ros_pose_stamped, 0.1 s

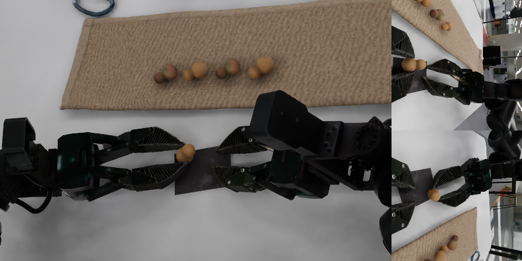R 396 89 10, 13 90 -41, 99 -14 0, 20. L 400 149 16, 22 -93 -30, -97 -23 -2, 22. Camera 149 -211 710, 35 41 -84, 14 -91 -39
right_pose: {position: {x: 0.3959, y: 0.0894, z: 0.0101}, orientation: {x: -0.635, y: -0.549, z: -0.411, w: 0.356}}
right_gripper: {position: 0.0195}
left_pose: {position: {x: 0.3996, y: 0.1492, z: 0.0163}, orientation: {x: 0.628, y: -0.504, z: 0.470, w: 0.362}}
left_gripper: {position: 0.0219}

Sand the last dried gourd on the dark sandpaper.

right_pose: {position: {x: 0.3922, y: 0.0868, z: 0.0022}, orientation: {x: -0.639, y: -0.550, z: -0.404, w: 0.355}}
right_gripper: {position: 0.0190}
left_pose: {position: {x: 0.4014, y: 0.1517, z: 0.0152}, orientation: {x: 0.632, y: -0.503, z: 0.469, w: 0.357}}
left_gripper: {position: 0.0000}
